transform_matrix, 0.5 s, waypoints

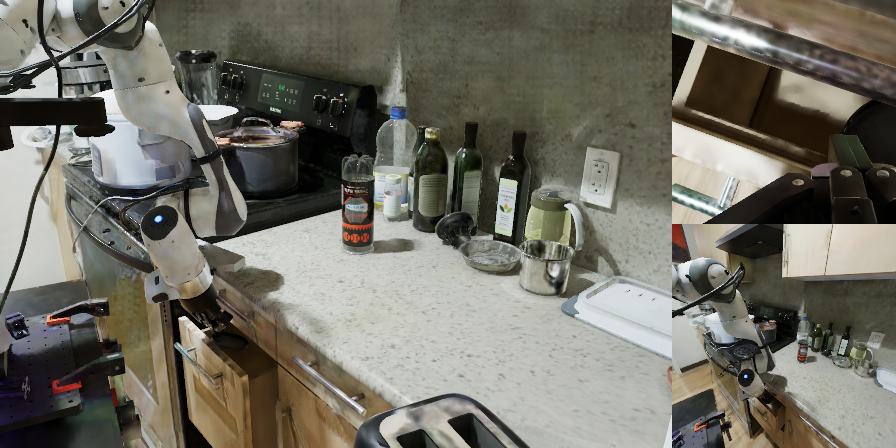R 436 171 312, 33 30 -89, 51 -85 -10, 1. Camera 162 -957 996, 42 83 -36, 89 -45 -1
matrix: 0.792 0.514 0.329 0.436 0.427 -0.852 0.301 0.171 0.436 -0.098 -0.895 0.312; gripper: 0.001

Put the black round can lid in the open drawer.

matrix: 0.795 0.512 0.324 0.435 0.434 -0.854 0.286 0.167 0.424 -0.087 -0.902 0.313; gripper: 0.000
